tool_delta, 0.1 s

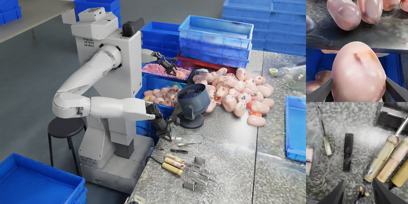R 94 1038 1159, 49 87 -5, -10 0 -99, 38. L 192 1087 2005, 77 61 -20, -26 2 -96, 58. Camera 1166, 0 56 83, 100 0 0

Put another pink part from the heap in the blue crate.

R499498500500499500501 L462489516497489501467
